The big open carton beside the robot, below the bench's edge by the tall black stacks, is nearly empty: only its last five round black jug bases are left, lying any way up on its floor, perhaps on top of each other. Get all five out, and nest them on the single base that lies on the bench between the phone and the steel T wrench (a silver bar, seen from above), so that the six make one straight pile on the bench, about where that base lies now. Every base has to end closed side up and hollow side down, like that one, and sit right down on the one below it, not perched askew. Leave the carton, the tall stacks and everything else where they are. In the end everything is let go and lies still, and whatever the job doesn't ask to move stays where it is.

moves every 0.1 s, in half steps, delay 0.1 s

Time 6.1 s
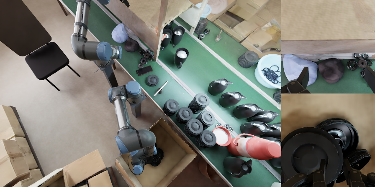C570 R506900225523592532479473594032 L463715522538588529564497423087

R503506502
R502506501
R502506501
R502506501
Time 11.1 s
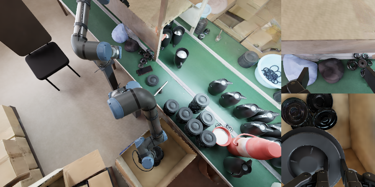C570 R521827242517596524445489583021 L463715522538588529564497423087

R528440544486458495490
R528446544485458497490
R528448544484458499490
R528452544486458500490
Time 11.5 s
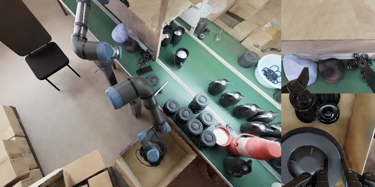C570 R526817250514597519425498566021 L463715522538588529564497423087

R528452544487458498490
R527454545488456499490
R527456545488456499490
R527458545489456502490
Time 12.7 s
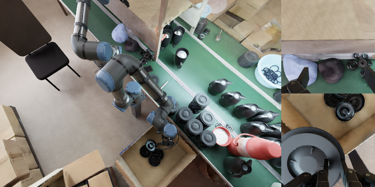C570 R541793274503600504401504489021 L463715522538588529564497423087

R530458552493456503490
R531456553494456505490
R533454554493456503490
R535450558496456502490
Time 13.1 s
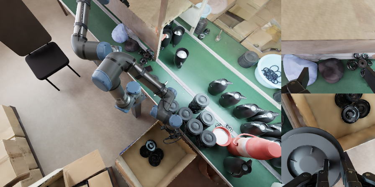C570 R547785283500600501407501462021 L463715522538588529564497423087

R539448560497456501490
R542444566499456502490
R545442569500454500490
R541444567500460500490
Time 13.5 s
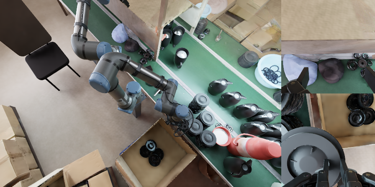C570 R554775295500600500421500438021 L463715522538588529564497423087

R539448563500466500490
R529462549500478500490
R522472535500486500490
R510488517500494500490
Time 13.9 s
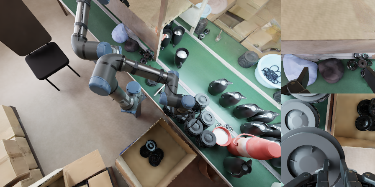C570 R560767304500600500433500426021 L463715522538588529564497423087

R504494508
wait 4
R503504507
R510510521502494501490
R518522544502490501490
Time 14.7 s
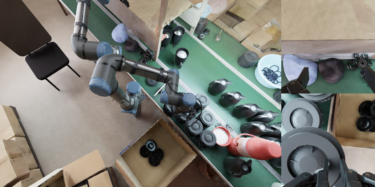C570 R561767306500600500434500425021 L463715522538588529564497423087

R526536569500482500490
R530548594500478500490
R529556612500472500490
R524562631500470500490
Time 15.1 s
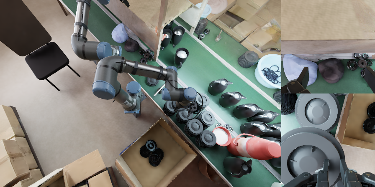C570 R566774321500600500445500417021 L463715522538588529564497423087

R513570647500466500490
R499574657500462500490
R484576661500460500490
R467578662500458500490
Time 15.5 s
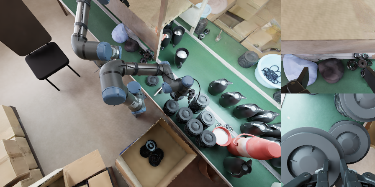C570 R567788349500600500465500406021 L463715522538588529564497423087

R450578657500458500490
R434578646500456500490
R420574634500456500490
R410572617500456500490
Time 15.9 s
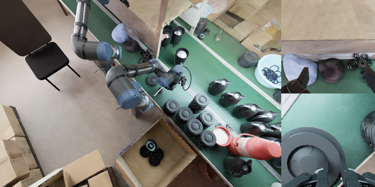C570 R556802376500600500492500400021 L463715522538588529564497423087

R404566601500458500490
R403562581500460500490
R407556565500464500490
R413550549500466500490
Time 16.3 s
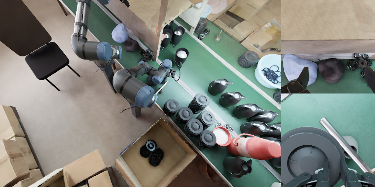C570 R538813392500600500518500402021 L463715522538588529564497423087

R422544536500470500490
R433536524499474502490
R447528514500480500490
R460520509500484500490
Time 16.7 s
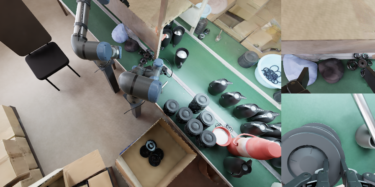C570 R526820398500600500534500406021 L463715522538588529564497423087

R475514505500490500490
R489506502
hold
hold
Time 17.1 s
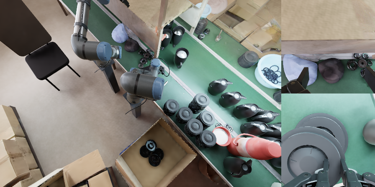C570 R523822398500600500539500408021 L463715522538588529564497423087

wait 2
R510506500
R530520499
R549534495
R546532493
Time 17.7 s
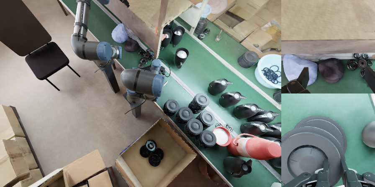C570 R527825398500600499539500408021 L463715522538588529564497423087

R525518495
R507504500
hold
hold
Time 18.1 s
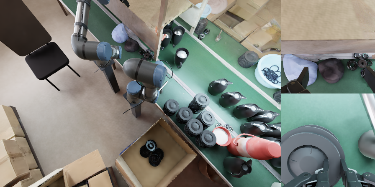C570 R530827397500600500539500408021 L463715522538588529564497423087

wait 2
R502502501
hold
R500506500
R500506500
R500508500
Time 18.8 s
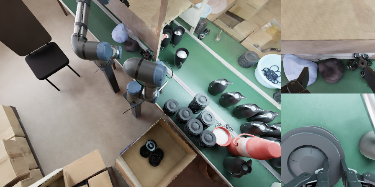C570 R530828397500600500539500408021 L463715522538588529564497423087

R499504497
R499504497
R499506497
R499508497
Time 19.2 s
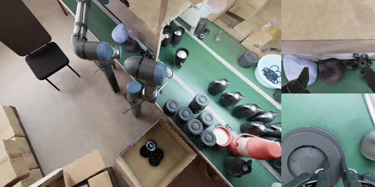C570 R530828397500600500539500408021 L463715522538588529564497423087

R499508497
R499504497
R499504497
R500504500
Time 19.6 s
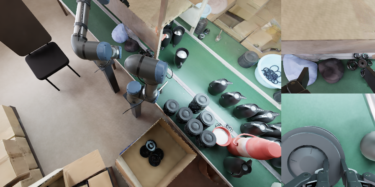C570 R530829397500600500539500408021 L463715522538588529564497423087

R500506500
R501504498
R499504497
R499504497
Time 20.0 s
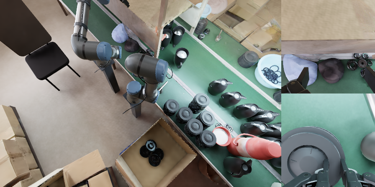C570 R530830397500600500539500408021 L463715522538588529564497423087

R498504499
hold
hold
hold
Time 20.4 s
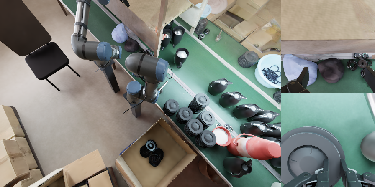C570 R530830397500600500539500408021 L463715522538588529564497423087

hold
R500500500498500499514
R500500500498500499511
R500498500500500500511
hold
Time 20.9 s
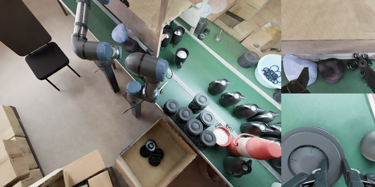C570 R530831397500600499539499408033 L463715522538588529564497423087

hold
R500498500
R500488500
R500480500
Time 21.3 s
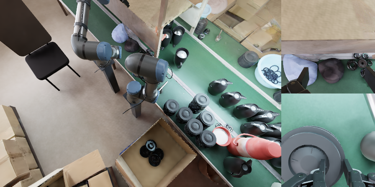C570 R530830397500600499539499408032 L463715522538588529564497423087

R503456499
R506440499
R515410496500504500500
R523394491500506500500
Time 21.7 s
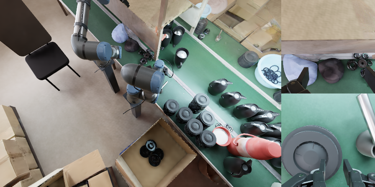C570 R531820397500600499538499408032 L463715522538588529564497423087

R535384488500516500500
R542386485501520498500
R550392481500528500500
R555394477501530498500
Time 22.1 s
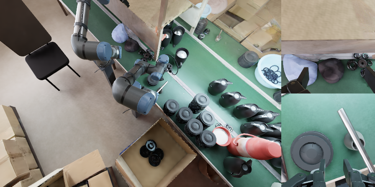C570 R538799394500600499527499404032 L463715522538588529564497423087

R561398474500534500500
R561400474500534500500
R567402473500532500500
R568404472502530501500
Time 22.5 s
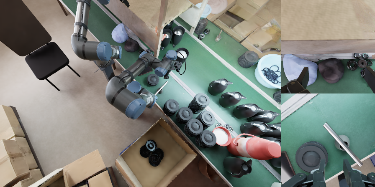C570 R549781390500600499507499400032 L463715522538588529564497423087

R561418474502524501500
R552430477502518501500
R537454484500510500500
R530464489500506500500
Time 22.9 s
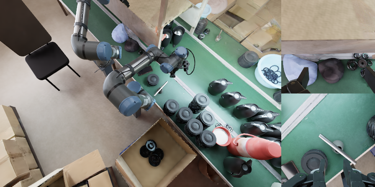C570 R559767385500600500494500400032 L463715522538588529564497423087

R513484495
R507492497
hold
hold
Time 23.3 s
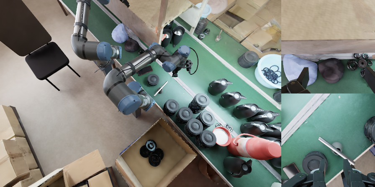C570 R561765385500600500493500400032 L463715522538588529564497423087

R503500495500502500500
R510502485500506500500
R524502468500512500500
R538502451500518500500
R551502433500522500500
R557504413500528500500
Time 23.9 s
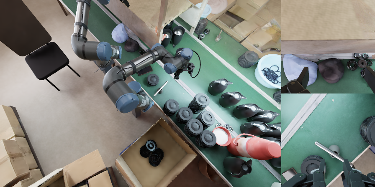C570 R567766377500600500483500401032 L463715522538588529564497423087

R562506392500532500500
R562508371500538500500
R559510351500540500500
R552512332500544500500
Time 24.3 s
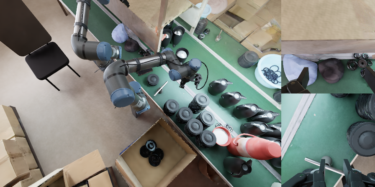C570 R578767355500600500461500408032 L463715522538588529564497423087

R540516311500546500500
R524518296500548500500
R504522282500548500500
R484524273500550500500
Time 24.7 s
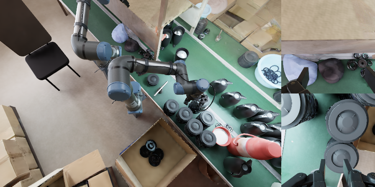C570 R583770319500600500436500423032 L463715522538588529564497423087

R458528268500550500500
R434530268500550500500
R411532274500548500500
R391534284500546500500
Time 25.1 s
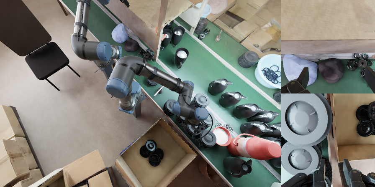C570 R573776277500600500415500447032 L463715522538588529564497423087

R374534299500546500500
R361534317500542500500
R355534337500540500500
R355532361500536500500
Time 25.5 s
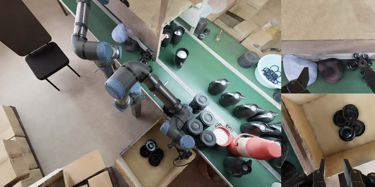C570 R549782243500600500404500471032 L463715522538588529564497423087

R362530386500532500500
R374526408500526500500
R393522429500522500500
R420516450500516500500
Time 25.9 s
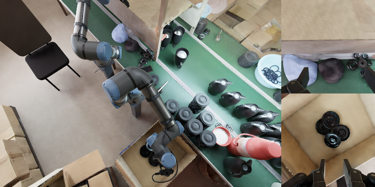C570 R525787225500600500401500489032 L463715522538588529564497423087

R450510470500510500500
R477504487
R495502497
hold
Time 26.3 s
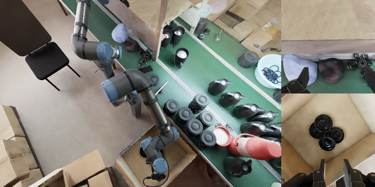C570 R519788222500600500400500494032 L463715522538588529564497423087

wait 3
L506510499497500501500
L520540492492500502500
L542586478485500504500
L561634457478500507500
L574670432473500511500
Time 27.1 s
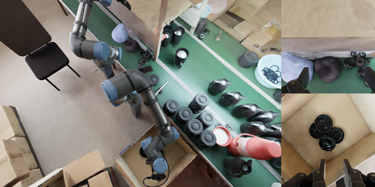C570 R519788221500600500400500494032 L470728519536590522564493423087

L577698402471498514500
L571716372472498520500
L553724342473498525500
L526722321478498529500
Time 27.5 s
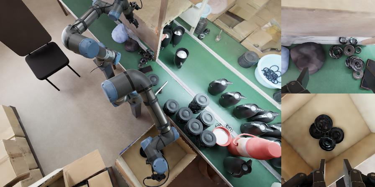C570 R519788221500600500400500494032 L483765497526596506566487426087

L494708314484498530500
L465686321492498529500
L443658339496500527500
L432626366501500523500
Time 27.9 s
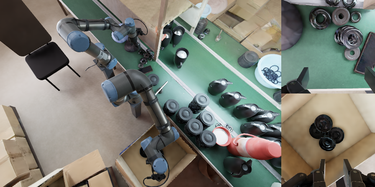C570 R519788221500600500400500494032 L478800465508600499569494427087

L437590401503500517500
L456554441503500509500
L481524475
L495506494
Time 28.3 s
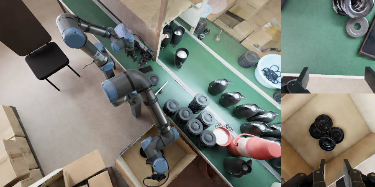C570 R519788221500600500400500494032 L470812452500600500569500427087

hold
hold
hold
hold
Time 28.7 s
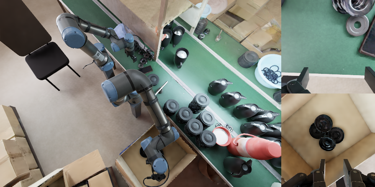C570 R519788221500600500400500494032 L470812452500600500569500427087

R501508496500502500500
R507532486504508498500
R516572470508516496500
R522612457512524494500
R522650450515530493500
R520682450517534492500
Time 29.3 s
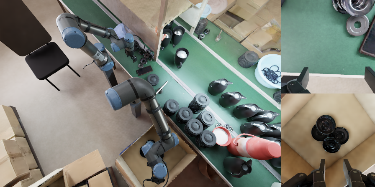C570 R523806215503600506400503507032 L470812452500600500569500427087

R513712456520540492500
R504734469522542493500
R497748483523544491500
R487752501525544493500
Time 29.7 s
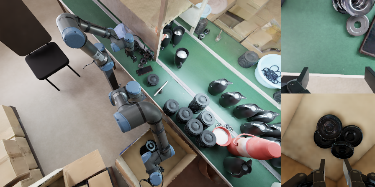C570 R525846208511598517405505532032 L470812452500600500569500427087

R480744518523544494500
R473728535522540496500
R474704545519534496500
R474670548517528497500
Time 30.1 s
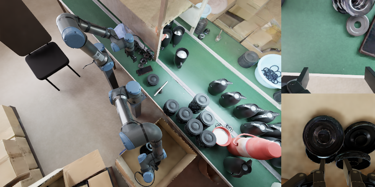C570 R521889213520594527417502556032 L470812452500600500569500427087

R479628541514522497500
R484578530508516498500
R493534514504508498500
R499508504
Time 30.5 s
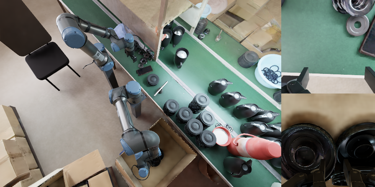C570 R518906218524592530424499564032 L470812452500600500569500427087

hold
hold
hold
hold
R499502502500500500487
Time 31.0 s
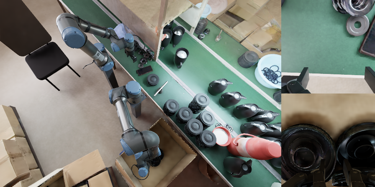C570 R518906218525592530424499564032 L470812452500600500569500427087

R499504502498500499487
R499506502498500499487
R499506504
R499506504497500501500
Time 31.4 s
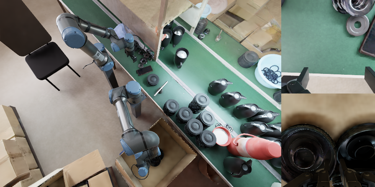C570 R518907219525592529424500564019 L470812452500600500569500427087

R499504502
R499506502
R499504502498502499500
R501506503
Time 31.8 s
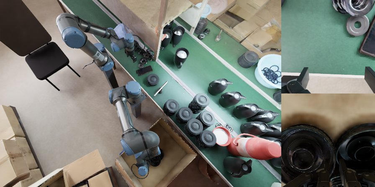C570 R518908219525593528424501565018 L470812452500600500569500427087

R501504503
R501506503
R501506503
R501506503
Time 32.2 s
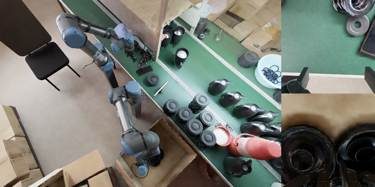C570 R518909220526593527424502565018 L470812452500600500569500427087

R502504501
R502504501498500499500
R503504499
R502504501
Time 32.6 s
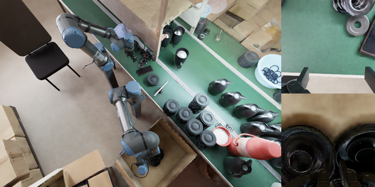C570 R518909220526593526424503565018 L470812452500600500569500427087

R501504503
R502504501
R502506501
R502506501
